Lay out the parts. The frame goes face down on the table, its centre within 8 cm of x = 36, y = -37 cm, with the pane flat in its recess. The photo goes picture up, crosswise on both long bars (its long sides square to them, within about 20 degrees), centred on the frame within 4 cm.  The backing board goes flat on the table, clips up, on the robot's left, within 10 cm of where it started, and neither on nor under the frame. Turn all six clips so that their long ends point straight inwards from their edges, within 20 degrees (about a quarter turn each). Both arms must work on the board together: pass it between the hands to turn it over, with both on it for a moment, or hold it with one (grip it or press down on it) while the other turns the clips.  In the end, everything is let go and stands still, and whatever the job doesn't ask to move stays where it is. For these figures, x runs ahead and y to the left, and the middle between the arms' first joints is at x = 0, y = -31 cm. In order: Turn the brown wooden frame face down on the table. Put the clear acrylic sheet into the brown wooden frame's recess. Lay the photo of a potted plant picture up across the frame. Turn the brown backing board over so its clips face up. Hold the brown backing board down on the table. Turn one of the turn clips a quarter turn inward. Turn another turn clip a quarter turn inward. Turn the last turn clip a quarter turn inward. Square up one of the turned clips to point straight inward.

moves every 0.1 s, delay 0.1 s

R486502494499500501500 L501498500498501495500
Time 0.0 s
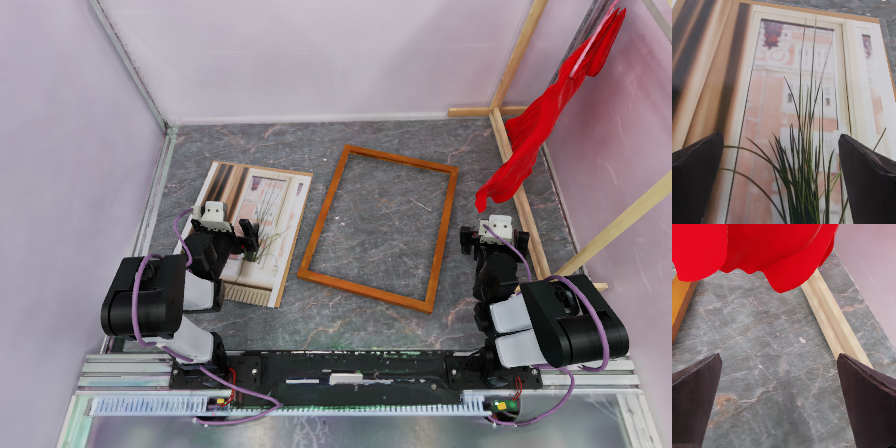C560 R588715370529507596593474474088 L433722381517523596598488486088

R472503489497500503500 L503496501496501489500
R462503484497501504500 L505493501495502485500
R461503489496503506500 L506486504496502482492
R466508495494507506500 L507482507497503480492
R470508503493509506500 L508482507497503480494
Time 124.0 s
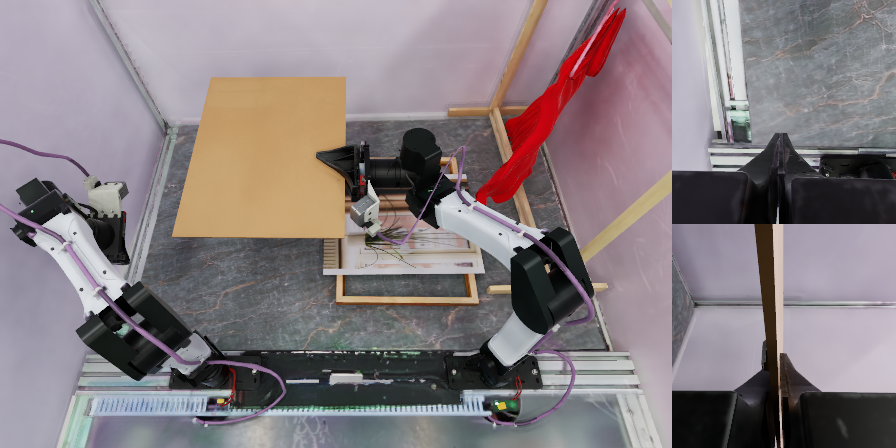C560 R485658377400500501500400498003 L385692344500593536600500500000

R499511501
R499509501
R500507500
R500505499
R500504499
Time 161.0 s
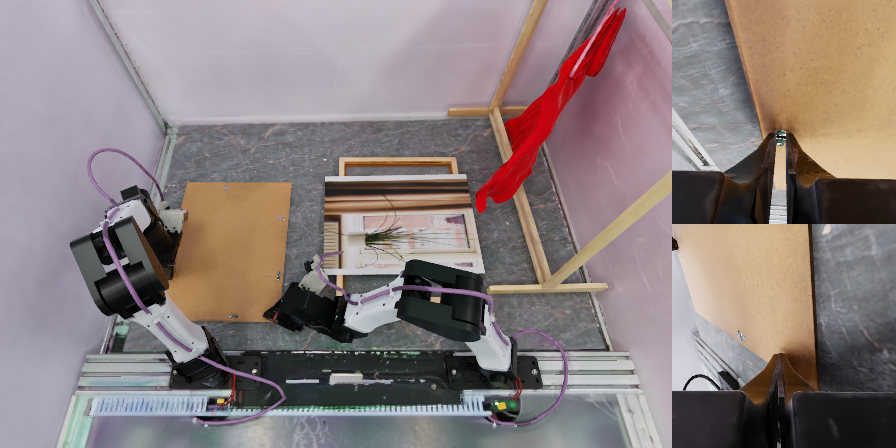C560 R450735328432557546559580488000 L389737353494600501599507488009

R505508500500500496500 L505507496498531501500
R505508500500500496500 L505507496498532501500
R505508499500500496500 L505507496498533501500
R505508499500500496500 L505507495498533501500
R505508499500500496500 L505507495498533501500
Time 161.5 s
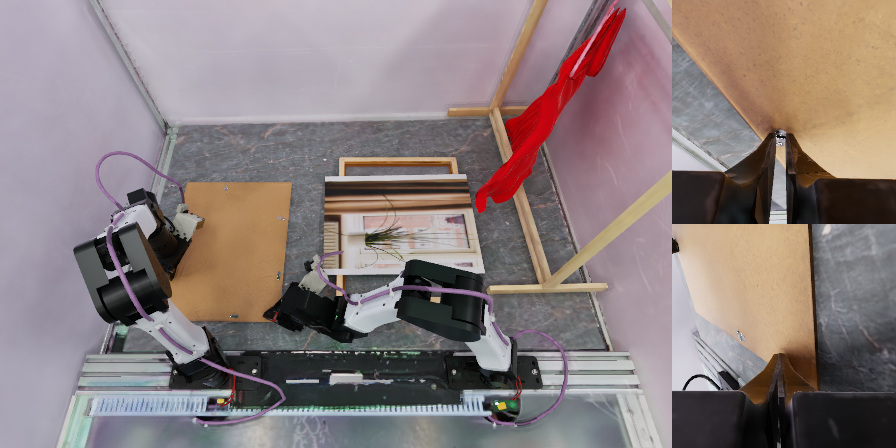C560 R450735328432557546559580488000 L390737352494600505589507456008

R505508500500500496500 L505507494498533501500
R505508500500500496500 L505507494497533501500
R505508500500500496500 L504507493497533501500
R505508499500500496500 L504507493497533501500
R505508499500500496500 L504507492497533501500
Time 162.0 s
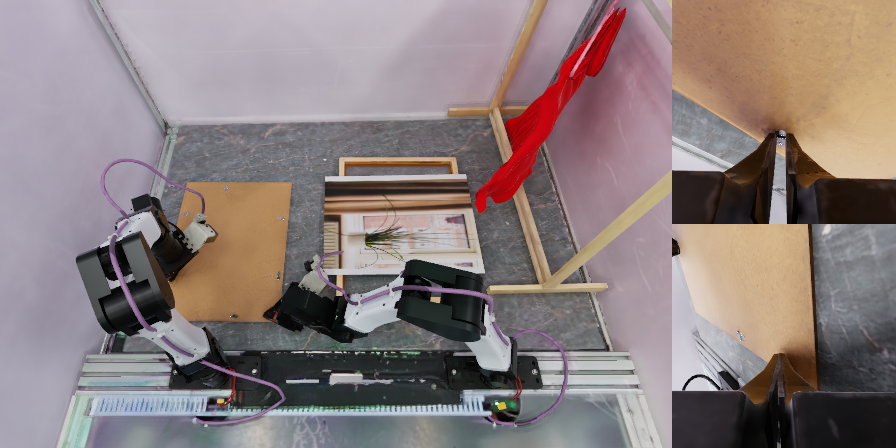C560 R450735328432557546559580488000 L392737350496600507567508427008

R505508499500500496500 L504507492497533501500
R505508500500500496500 L504507492497533501500
R505508500500500496500 L504507492497533501500
R505508500500500496500 L504507492497533501500
R505507499500500496500 L503507492497532500500
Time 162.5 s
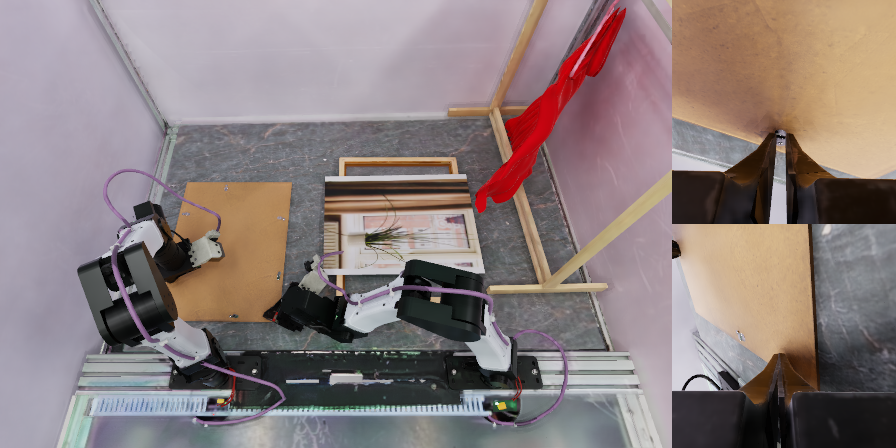C560 R450735328432557546559580488000 L392737348497600508535509407008

R505508499500500496500 L503507491497532500500
R505508499500500496500 L502506493498523499500
R505508500500500496500 L502504494498515499500
R505508500500500496500 L502502496498508499513
R505508500500500496500 L501500497498504499513
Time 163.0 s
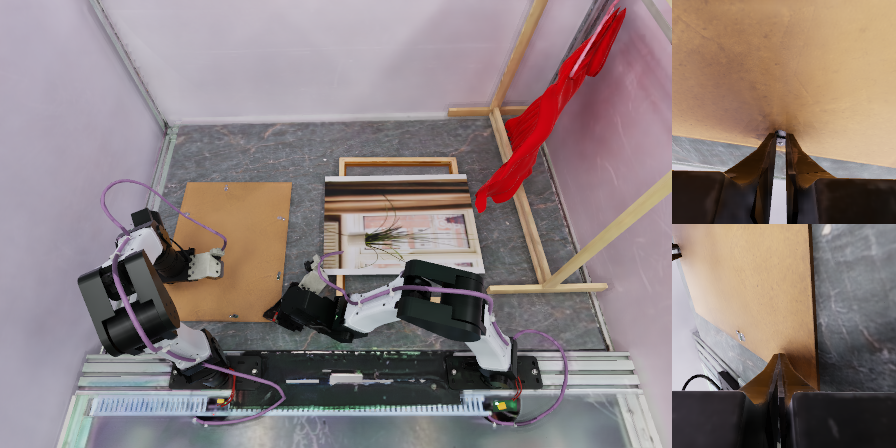C560 R450735328432557546559580488000 L392737347499600509506509401010

R505508499500500496500 L501491497498502499516
R505508499500500496500 L501482495497501499506
R505508500500500496500 L501470494497500499500
R505508500500500496500 L500457498
R505508500500500496500 L512460495500500498500
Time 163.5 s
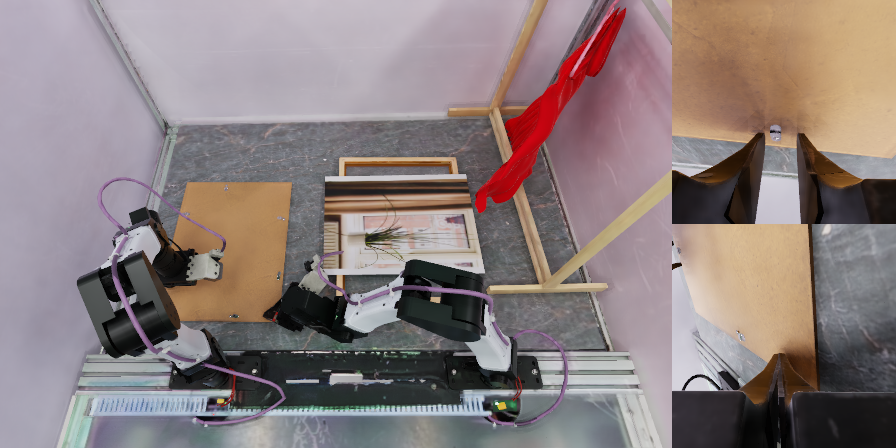C560 R450735328432557546559580488000 L392734346500600506504506400025

R505508499500500496500 L526470487499501495500
R505508499500500496500 L535483480496501493500
R505508499500500496500 L543489477495501491500
R505508500500500496500 L547494474494500489500
R505508500500500496500 L544496474494499489500
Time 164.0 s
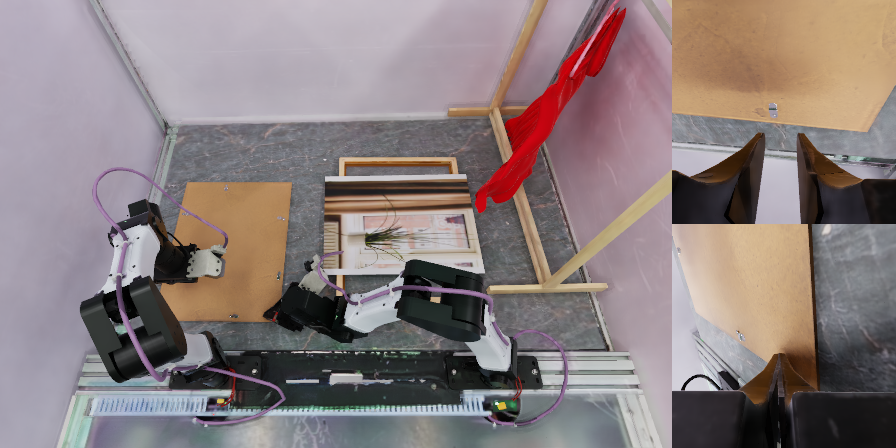C560 R450735328432557546559580488000 L399724343504600507501507400025

R505508500500500496500 L545497474494499489500
R505508499500500496500 L546499474494499489500
R505508499500500496500 L544501475494499490500
R505508499500500496500 L545503474494498489500
R505508500500500496500 L544504474494497489500
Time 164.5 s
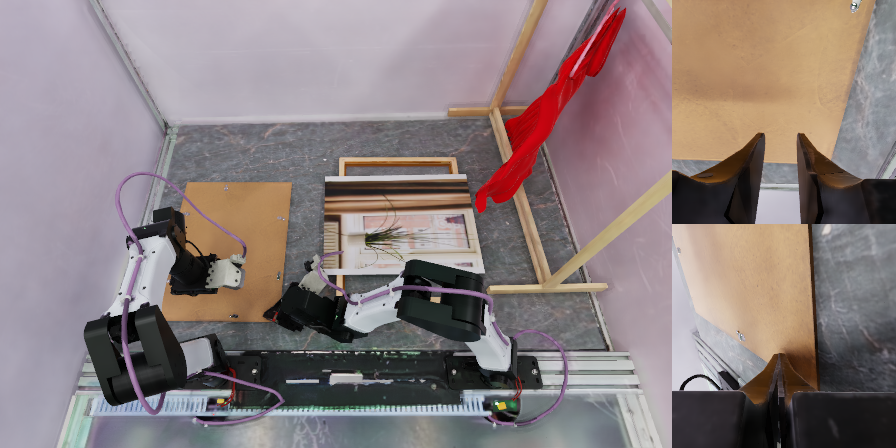C560 R450735328432557546559580488000 L416724334515599501498501400025

R505508500500500496500 L542505476494497490500
R505508500500500496500 L542506476494497490500
R505508499500500496500 L538506479494497490500
R505508499500500496500 L535506480494497491500
R505508499500500496500 L530504484495496492500
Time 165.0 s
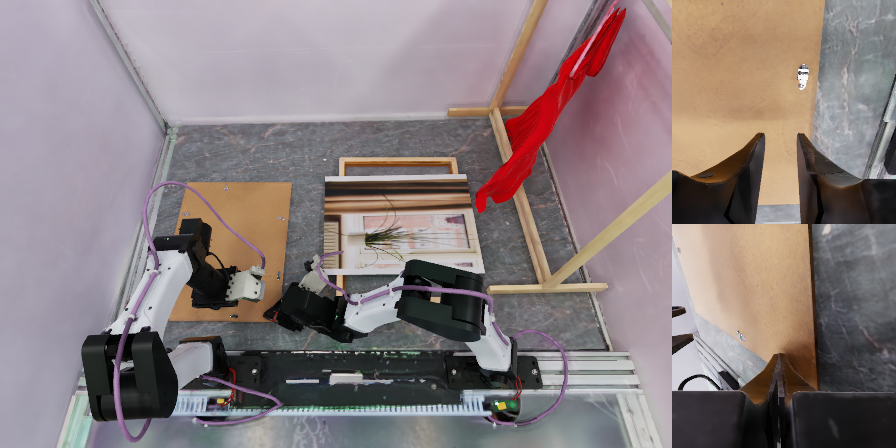C560 R450735328432557546559580488000 L428726327524597496495497400025

R505508500500500496500 L522502489497496494500
R505508500500500496500 L515505494499496496500
R505508500500500496500 L509508498499496497500
R505508499500500496500 L507511500500497497500
R505508499500500496500 L506510502500498498500
